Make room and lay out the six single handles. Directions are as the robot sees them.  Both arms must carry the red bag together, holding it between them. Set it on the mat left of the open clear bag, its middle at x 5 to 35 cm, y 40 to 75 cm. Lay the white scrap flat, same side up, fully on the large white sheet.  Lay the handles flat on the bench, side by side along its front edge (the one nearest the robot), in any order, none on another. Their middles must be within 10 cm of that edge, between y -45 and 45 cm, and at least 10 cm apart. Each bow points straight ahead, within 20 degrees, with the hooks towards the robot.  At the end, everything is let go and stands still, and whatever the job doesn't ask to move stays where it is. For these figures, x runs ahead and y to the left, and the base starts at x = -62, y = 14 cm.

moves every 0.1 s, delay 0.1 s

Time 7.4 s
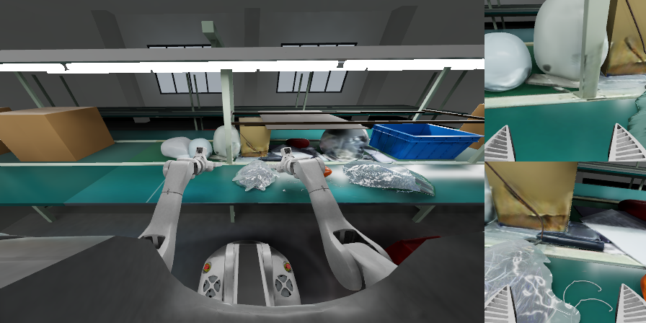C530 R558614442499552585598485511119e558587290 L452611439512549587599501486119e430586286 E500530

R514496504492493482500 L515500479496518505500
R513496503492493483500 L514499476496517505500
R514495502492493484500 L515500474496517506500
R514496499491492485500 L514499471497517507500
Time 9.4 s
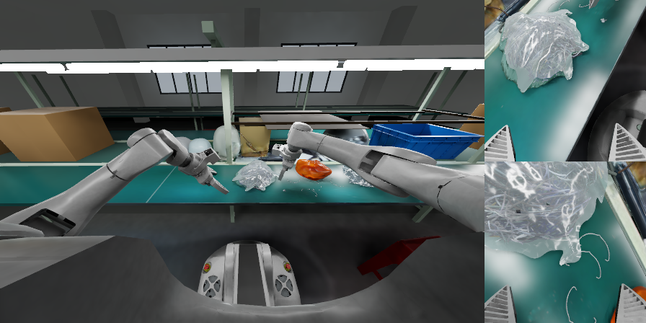C530 R564620427506589545547458578119e589553316 L475607380538582543548522415119e391548287 E500530

R502499490492491496500 L497487477499506510500e484426509
R502498489491490497500 L492486489500502507500e489445506
R500501484489487497500 L489484503502500504500e494467501
R500501481488486497500 L494488509503500501500
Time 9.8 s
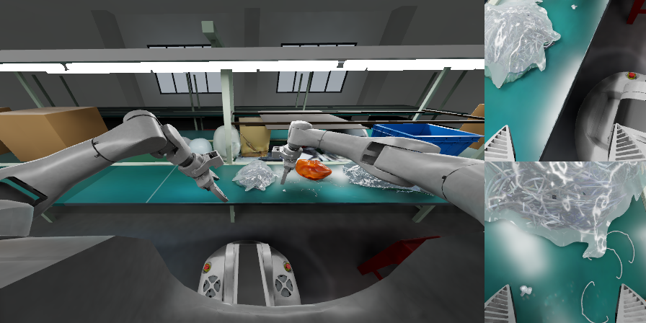C530 R564623420504595531532469590119e591547318 L475605373533586539541524412119e387532289 E500530

R499502480487486498500e502476508 L499495504
R499503479487486499500e500476508
R499497484488486500500 Le499489501
R497500481488485500500 Le499487501
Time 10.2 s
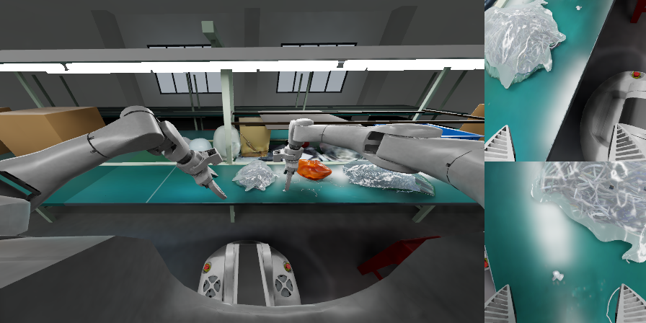C530 R564626410502599512513487598119e591540321 L475605373534586539541524412119e386529289 E500530

R496504478487485501500 L497495506
R497514487493491501500e494490505
R499514503500497500500
R499517504 Le499488501
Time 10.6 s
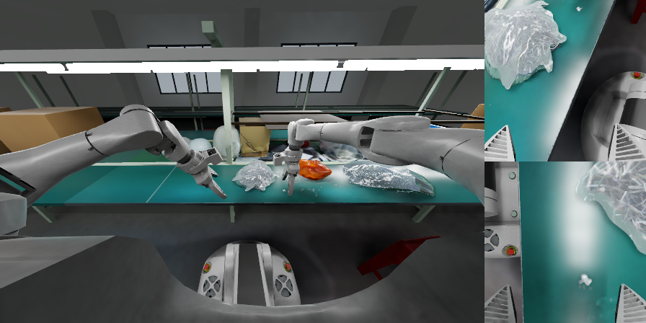C530 R563631404500600502500498600119e588538322 L474603375534585540541525412119e386526289 E500530

R500513500 Le499486502
R500512499 L498494506
R500513499e498496502
R499513499e498494502 L501502498
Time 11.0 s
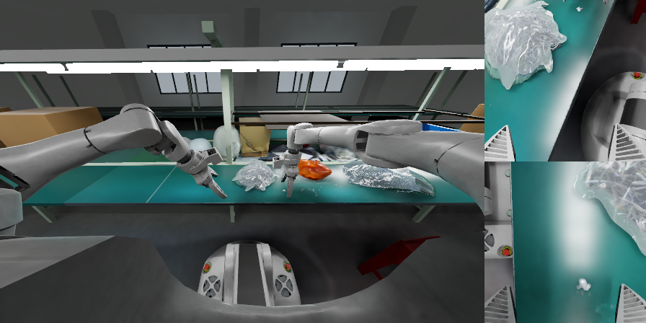C530 R563638403500600500500500600119e587539322 L474603375534585540541525412119e386524289 E500530

R500502505 L501501498
R499501505 Le500488501
R500505502 Le500487501
R499508501 L498494505
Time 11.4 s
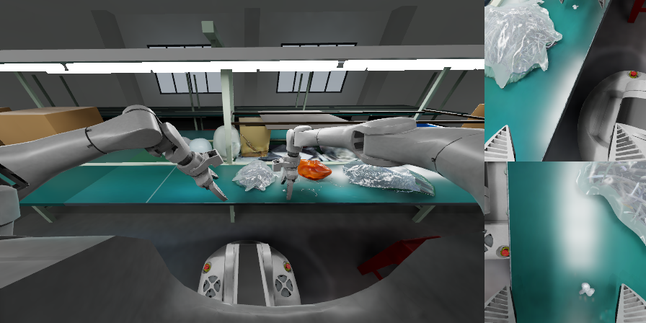C530 R563639405500600502500498600119e586539323 L475603374534585540541525412119e386522289 E500530

R499506500
R500505499e499494502 L500503498
R500505500e500493502 L500502498
R500497506 Le500491502
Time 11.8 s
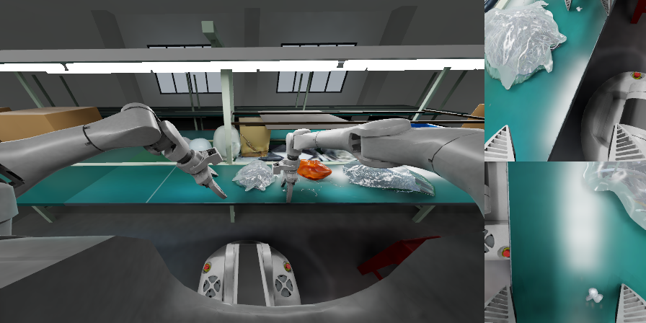C530 R564643403500600501500499600119e586539323 L475603374534585540541525412119e385521289 E500530

R498496504 Le500492502
R500498502 L499495504
R500498502
R501498502 L500503499
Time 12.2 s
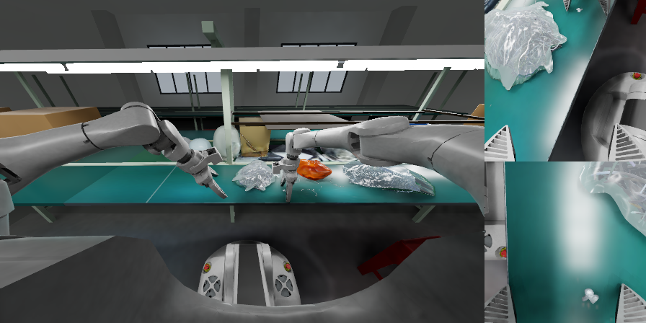C530 R563642404500600501500499600119e586538323 L475603375534585540541525412119e385519289 E500530

R500499501 L500503499
hold
hold
hold
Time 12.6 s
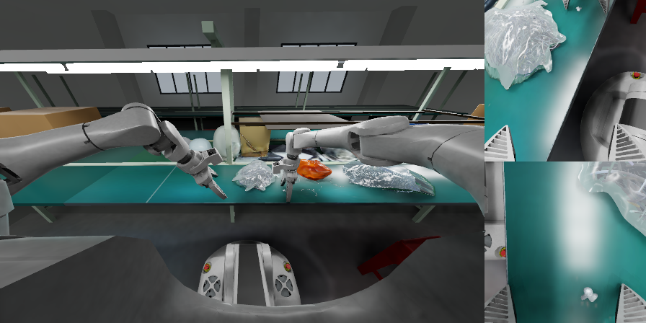C530 R563642404500600501500499600119e586538323 L474603374534585540541525412119e385519289 E500530

hold
hold
R504501497499500500500
R507503495498500500500
R508503495497500500500
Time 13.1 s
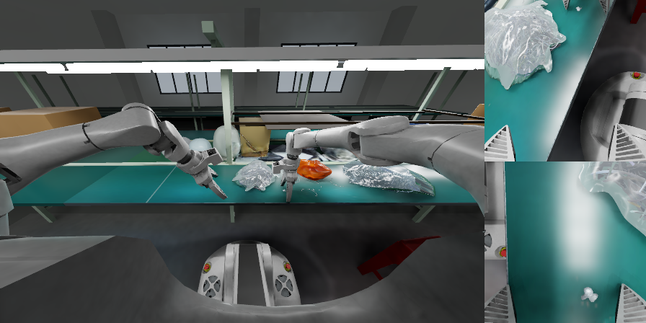C530 R564642404500600501499499600119e586538323 L474604374534585540541525412119e385519289 E500530

R505503496
R501505494e501497500
R500505492498500500500e501496501
R500502495
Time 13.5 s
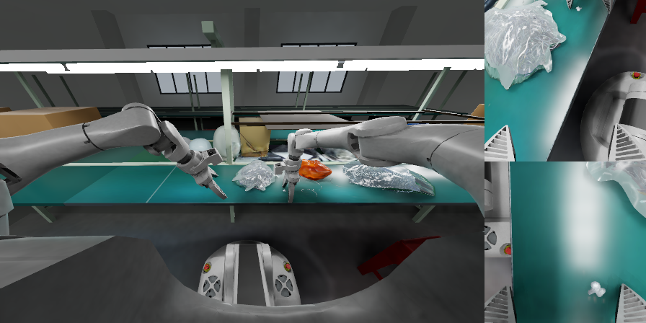C530 R566643402500600499500501600119e585538323 L474604374534585540541525412119e385519289 E500530

R500503495498500500500
R499504494
R499505495
R500504495
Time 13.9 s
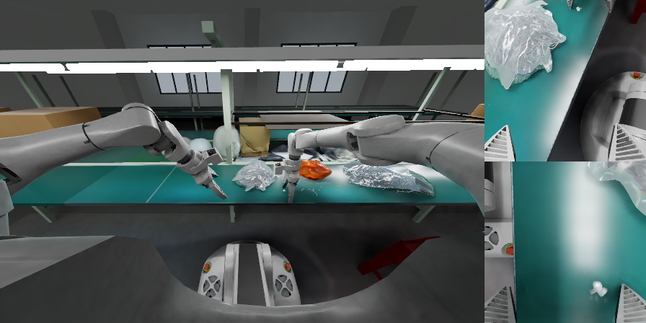C530 R566643402500600498500502600119e585537323 L474603374534585540541525412119e385519289 E500530

R500504495e502497500
R499504495
R500503496
R500504495
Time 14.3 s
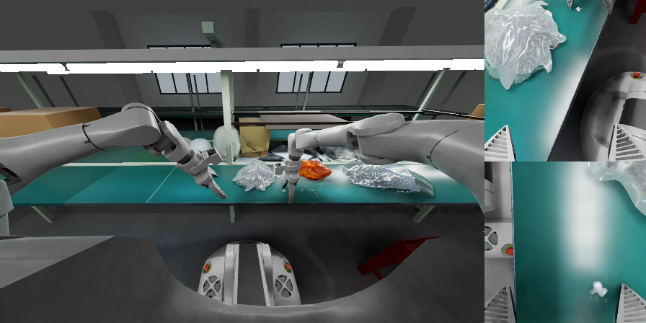C530 R566643402500600498500502600119e585536324 L474603375534585540541525412119e385519289 E500530

R500504495
R500504495
R500504495
R500504495
R500504495
R499504495
R499504495
R500504495
R500504495
R500504495
R500504495
R499504495
R499504495
R500504495
R500504495
R500504495
R500504495
R499504495
R499504495
R500504495
R500504495
R500504495
R500504495
R498502498
R497499501
R498500498
R499501494
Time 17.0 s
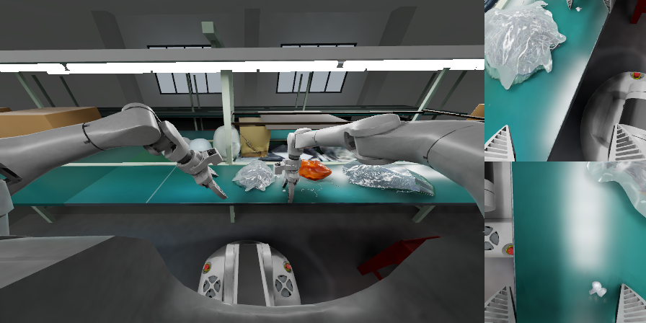C530 R565643402500600497499503600119e585536324 L474603375534585540541525412119e385519289 E500530

R500502491501500500500
R501503490503500500500
R502504486506501500500e536479489
R502506483509501500500e540479485
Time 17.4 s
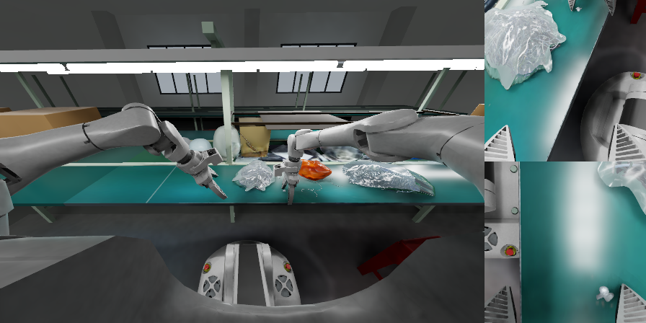C530 R564644400500600504499496600119e593533321 L474603375534585540541525412119e385519289 E500530

R502503480506500500500
R503503480503501500500
R503502483
R503502483
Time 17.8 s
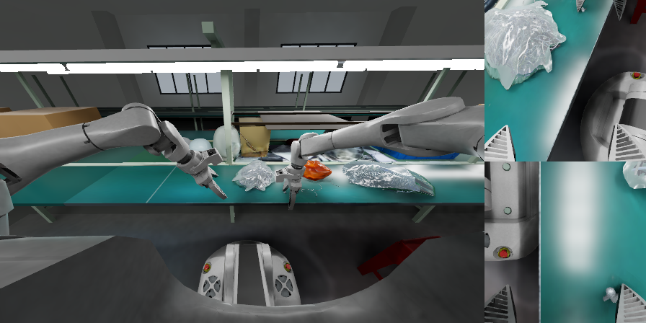C530 R564645393499599511499489599119e603528317 L474603375534585540541525412119e385519289 E500530

R503501483
R503501482
R502502482
R502501483
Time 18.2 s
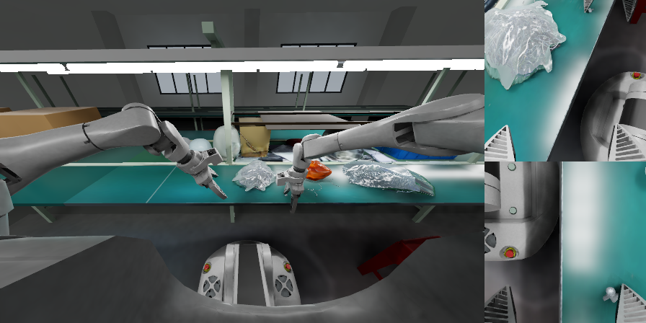C530 R564645387499599511499489599119e607526314 L474603375534585540541525412119e385519289 E500530

R502501483
R503501482
R503501484
R502501485
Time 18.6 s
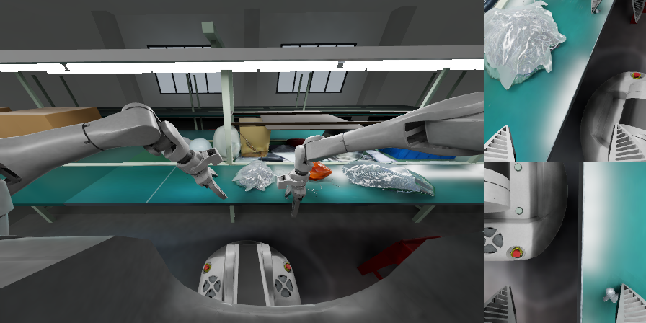C530 R564645381499599511499489599119e610525312 L474603375534585540541525412119e385519289 E500530

R502501491
R502502492
R502502491
R502501491
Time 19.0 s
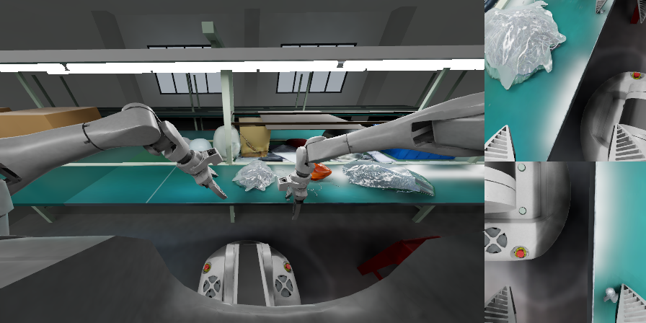C530 R564645378499599511499489599119e611525311 L474603375534585540541525412119e385519289 E500530

R502501491
R502501491
R502502494
R503501494
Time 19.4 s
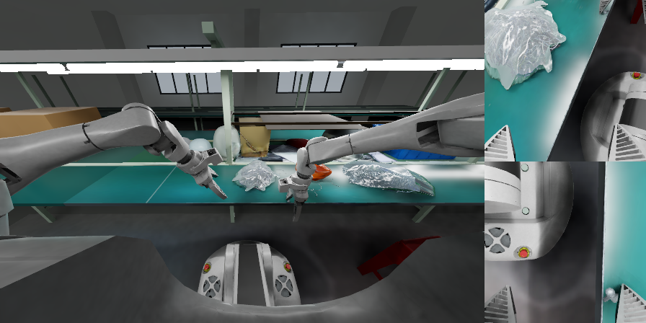C530 R564645376499599511499489599119e613525310 L474603375534585540541525412119e385519289 E500530

R503501493
R502501494
R502502496
R502502497e502505498
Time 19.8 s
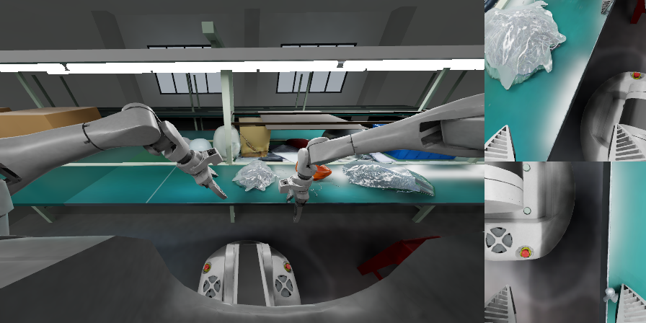C530 R564645375499599511499489599119e613525309 L474603375534585540541525412119e385519289 E500530

R502501498
R502502498
R502502499
R501501499
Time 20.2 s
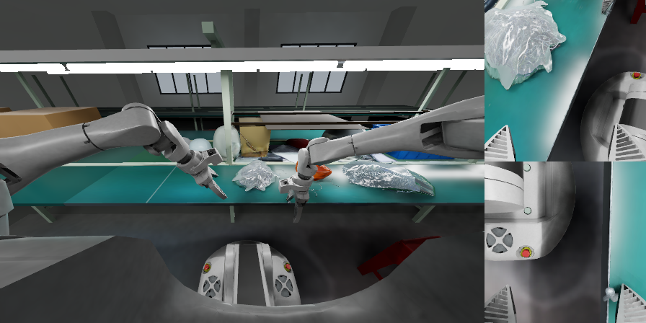C530 R565645374499599510499490599119e613525309 L474603375534585540541525412119e385519289 E500530

R501501499
R502501499
R502501499
R501501499
R501501499
R501501499
R501501499
R501501499
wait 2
R501500501
R501499502
R501497503
R501494504
R500490506
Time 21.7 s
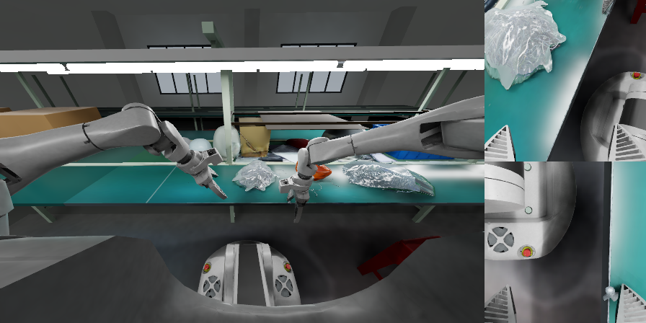C530 R565645374500600509500491600119e613525309 L474603375534585540541525412119e385519289 E500530

R500486510
R500490509
R499495507
R498498504
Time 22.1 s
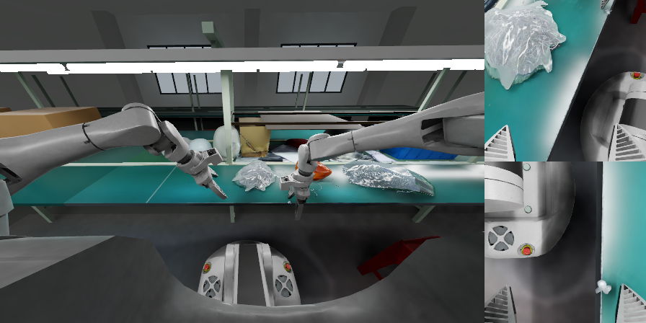C530 R566642376500600509500491600119e613524309 L474603375534585540541525412119e385519289 E500530

R498498504
R498498504
R498498503
R498498502
R499498502
hold
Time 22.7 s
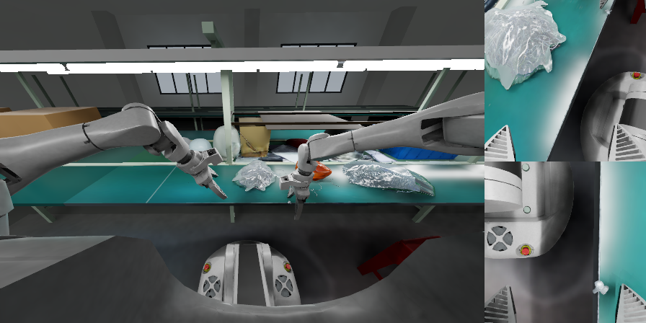C530 R565642376500600510500490600119e613524309 L474603375534585540541525412119e385519289 E500530

hold
hold
hold
R500497501506500500460
R500494501511500500460
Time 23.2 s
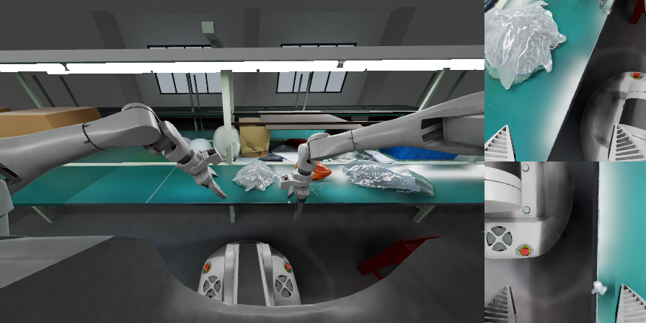C530 R565641377499599513499487599099e615524307 L474603375534585540541525412119e385519289 E500530

R502493499516500500460
R504494500519501500460
R504499497519501500460
R505503496518501500471
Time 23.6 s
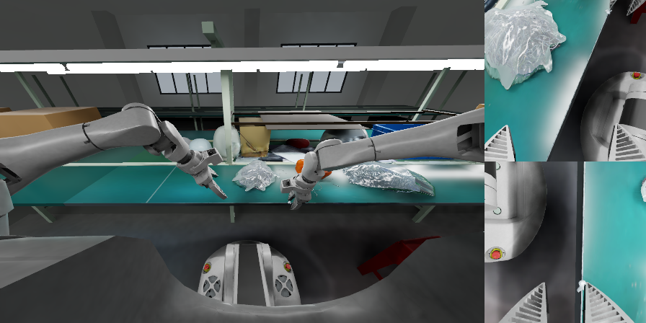C530 R564637379499592539499461592026e622527298 L474603375534585540541525412119e385519289 E500530

R504505494518501500487
R504507494518501500500
R504509492517501499500
R505509492517501499500
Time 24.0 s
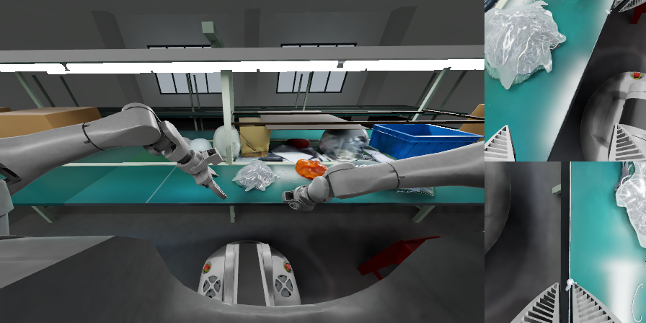C530 R564636381498577564499436577011e626536288 L474603375534585540541525412119e385519289 E500530

R504511492518501500500
R504513491517501500500
R504515489517501499500
R503515491517500499500
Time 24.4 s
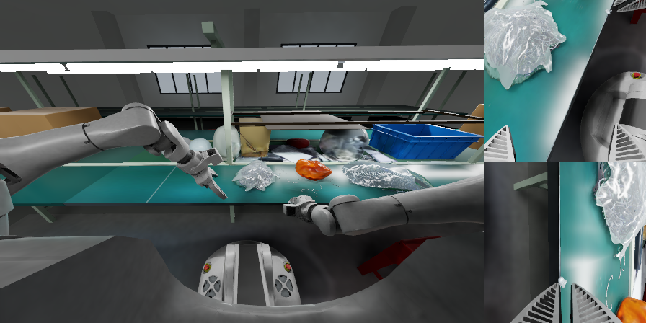C530 R565636382499555584500416555011e626548281 L474603375534585540541525412119e385519289 E500530

R500518490516500500500
R500517492517500500500
R500517491518500500500
R500517491517500500500e483548462
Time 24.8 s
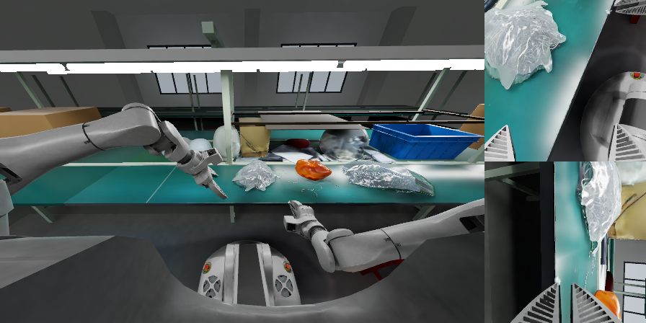C530 R565636383499528596500404528011e621562273 L474603375534585540541525412119e385519289 E500530

R501522486516500500500
R503532478514500499500
R501531480505500499500
R499527484
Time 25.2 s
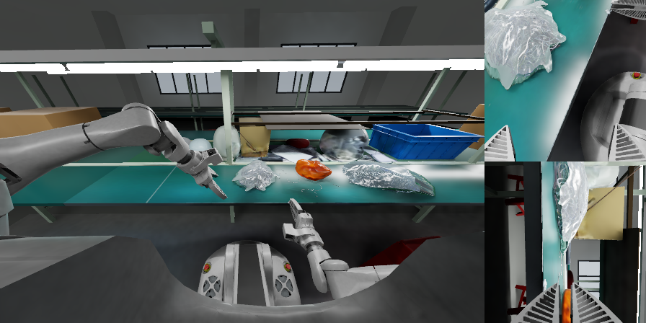C530 R566640381499506600500400506011e614577260 L474603375534585540541525412119e385519289 E500530

R498509496e495507487
R500504501e495507486
R501510495
R500509496
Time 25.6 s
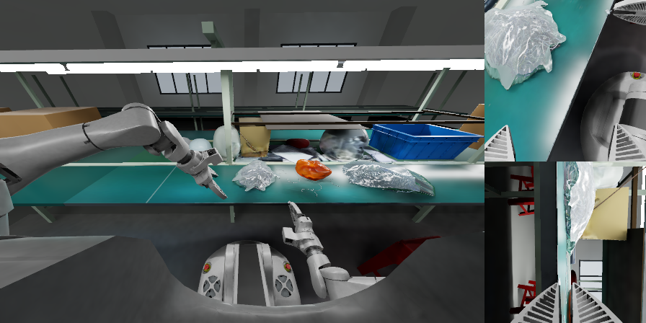C530 R566642382499507600500400507011e612580256 L474603375534585540541525412119e385519289 E500530

R500503501
R500503502e494506488
R500502503e493507486
R500511494
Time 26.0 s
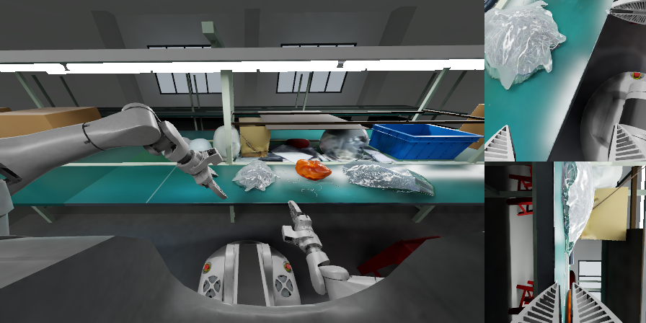C530 R566640384499506600500400506011e611581254 L474603375534585540541525412119e385519289 E500530

R500509495
R501503499
R500503499e496504492
R500503499e496504492
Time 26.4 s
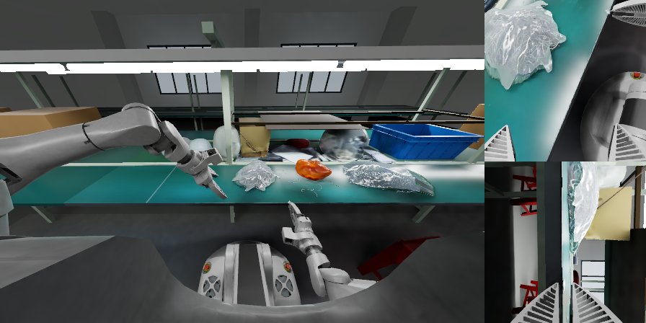C530 R566640385499506600499400506011e610582252 L474603375534585540541525412119e385519289 E500530

R500508494
R500504498
hold
hold
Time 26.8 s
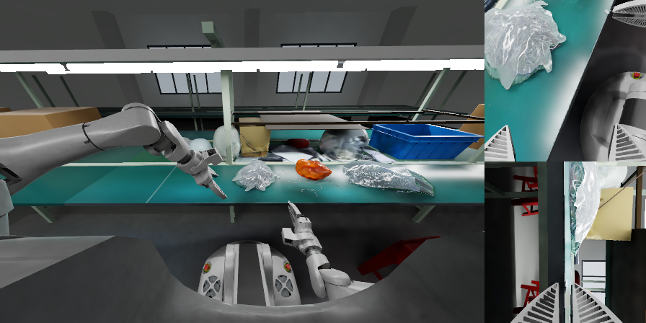C530 R565642383499507600500400507011e609583251 L474603375534585540541525412119e385519289 E500530

R501500503
R500501505
R500500506
R500498507e494505496
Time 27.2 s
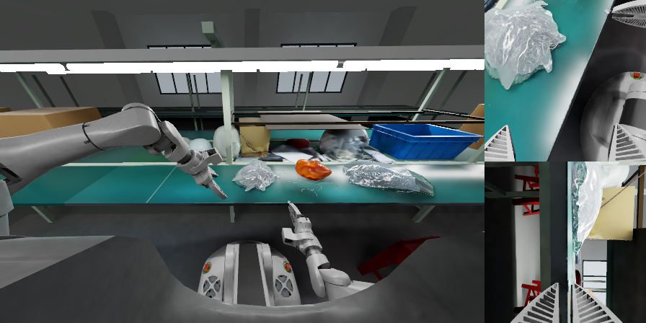C530 R566643384499508600500400508011e609583250 L474603375534585540541525412119e385519289 E500530

R500497507e494505494
R499504501
R500503502
R500500503
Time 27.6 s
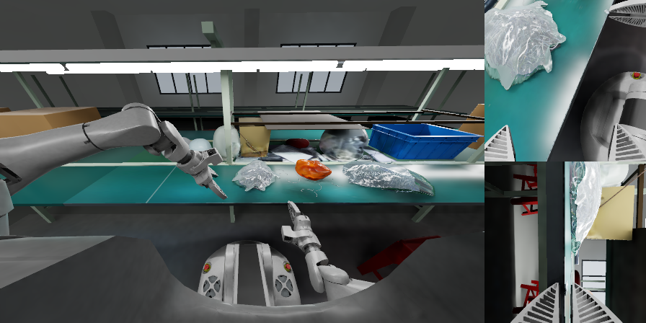C530 R566643386499508600500400508011e608584250 L474603375534585540541525412119e385519289 E500530

R500499503
R500498503
R500497503e496503495
R500497503e496503495
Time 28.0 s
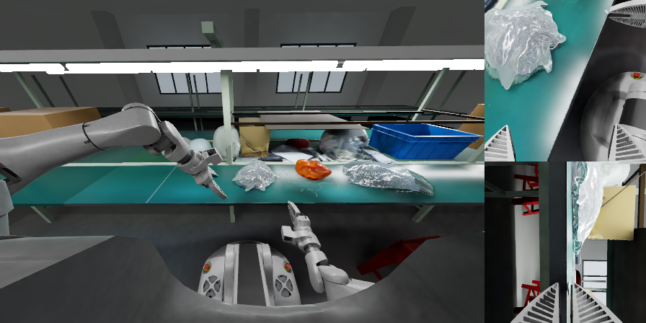C530 R566643386499508600499400508011e607585249 L475603375534585540541525412119e385519289 E500530

hold
R501498501
R501498501
hold
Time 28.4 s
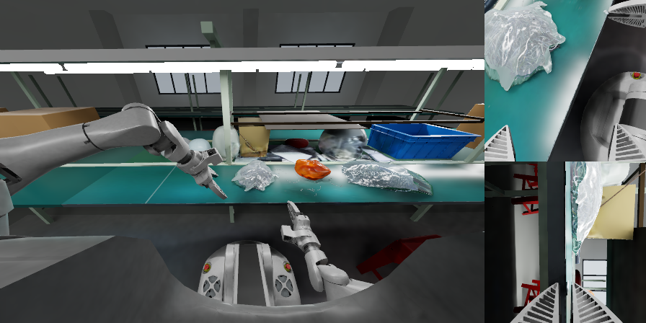C530 R565643386499508600500400508012e607585248 L474603375534585540541525412119e385519289 E500530

hold
hold
R501499501
R501499502
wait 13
R501499502
R501499502
R501500502
R501500502
R501499502
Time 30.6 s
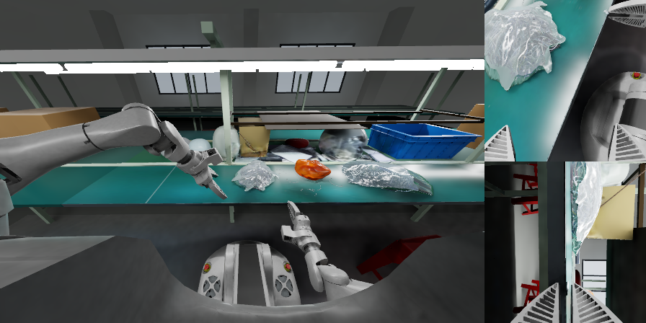C530 R565643386499508600500400508011e607585248 L474603375534585540541525412119e385519289 E500530

R501499502
R501499502
R500499502
R500499502
R501499502
R501499502
R501499502
R501499502
R500499502
R500499502
R501499501500500500495
R501499500500500500495
R500499500501500500495
R500499501
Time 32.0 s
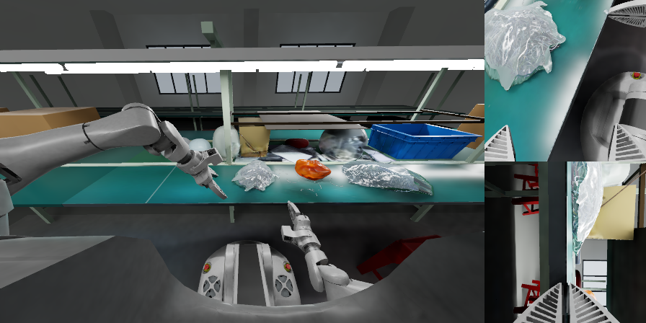C530 R566643386499507600500400507001e607585248 L474603375534585540541525412119e385519289 E500530

hold
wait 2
R500499499
R500497498
R500488497499500501500
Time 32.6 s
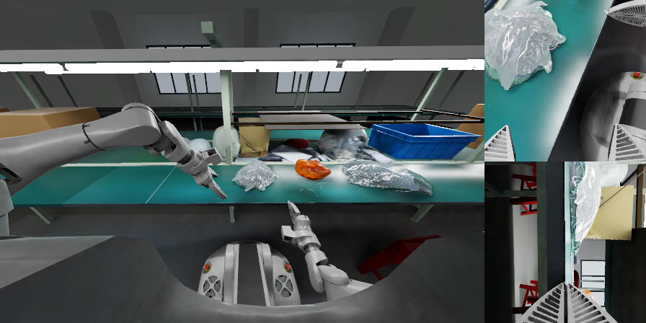C530 R565642386498507600500400507000e608584248 L474603375534585540541525412119e385519289 E500530

R501481497
R502468503492501499500
R502458510485501499500
R503449519484500499500
